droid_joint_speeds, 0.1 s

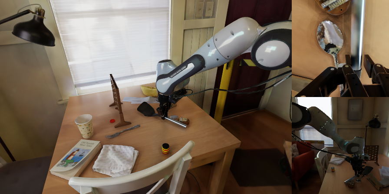R joints -12 53 -7 -79 7 132 -10, 698 -218 28, 0 0 -100, 19 98 0, 28. Camera 422 516 584, 42 -78 -47, -89 -45 -6

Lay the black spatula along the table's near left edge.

[0.00, 0.00, 0.00, 0.00, 0.00, 0.00, 0.00, 1.00]
